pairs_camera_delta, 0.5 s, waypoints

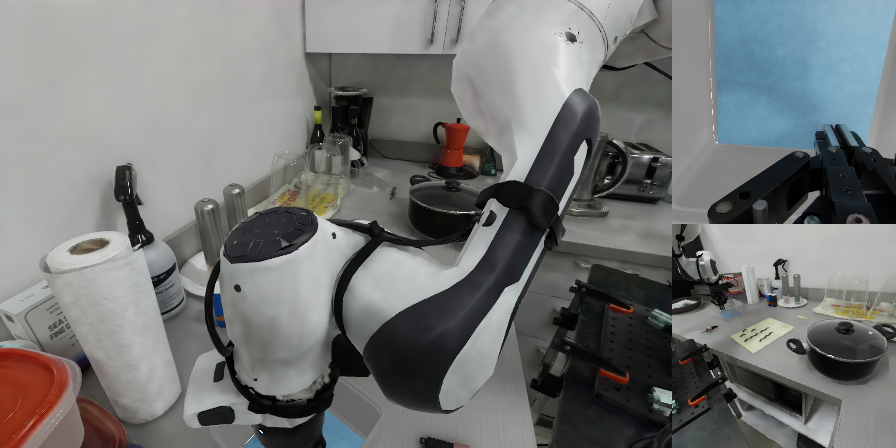R -50 304 394, -1 88 47, 82 28 -50, 6. Camera 495, 1 -88 -47

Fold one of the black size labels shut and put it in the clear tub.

position x=+3 y=-32 z=-15 rotation rx=-0.2 ry=-0.1 rz=+0.3 grip=+12
